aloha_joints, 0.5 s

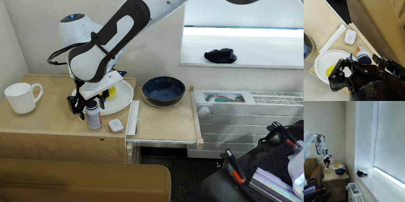R joints 32 50 5 -87 -7 136 27, 570 415 260, -1 0 -100, -19 98 0, 75. Camera -71 564 829, 66 -41 -64, -53 -85 0
[0.552, 0.871, 0.087, -1.512, -0.119, 2.373, 0.470, 0.89]

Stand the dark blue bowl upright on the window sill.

[0.545, 0.668, 0.062, -1.659, -0.140, 2.314, 0.419, 0.89]
